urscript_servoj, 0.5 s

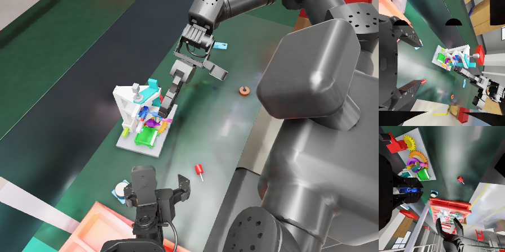R joints -84 -63 95 -106 31 -43 23, 399 -60 189, 11 71 -69, -14 70 70, 13. L joints -42 102 -58 -153 77 27 2, 297 136 190, 40 -58 -71, -82 -57 0, 108. Camera 101 321 886, 25 -46 -85, -88 -47 0
servoj([-1.4685, -1.1069, 1.6540, -1.8487, 0.5370, -0.7502, 0.4008]) # right
rq_move(225) # right
servoj([-0.7243, 1.7799, -1.0180, -2.6744, 1.3518, 0.4729, 0.0356]) # left
rq_move(0) # left

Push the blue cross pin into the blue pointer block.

servoj([-1.4691, -1.1024, 1.6533, -1.8417, 0.5370, -0.7484, 0.4010]) # right
rq_move(255) # right
